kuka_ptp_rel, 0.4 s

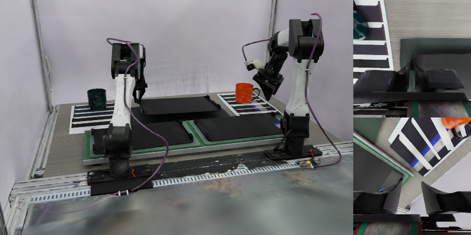R joints -14 90 72 -52 -12 -54, 328 -380 117, 36 13 -92, 64 -75 15, 60. L joints -15 139 128 -52 -8 -14, 537 180 73, 48 1 -88, 3 -100 0, 10. Camera -914 343 565, 90 -22 -38, -24 -97 0

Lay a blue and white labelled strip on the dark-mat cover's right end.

R: PTP_REL {A1 1.99, A2 5.63, A3 4.35, A4 -2.49, A5 2.02, A6 -13.58}
R: GRIP(60.9)
L: PTP_REL {A1 0.08, A2 0.14, A3 -4.79, A4 5.09, A5 0.25, A6 -0.27}
L: GRIP(0.0)
